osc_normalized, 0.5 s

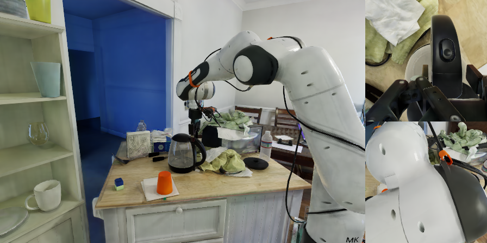R 588 -287 190, -1 1 -100, -22 97 1, 54. Camera 93 556 512, 55 -80 -23, -82 -57 2

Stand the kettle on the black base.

[0.039, 0.008, -0.121, 0.000, 0.000, 0.000, -0.22]
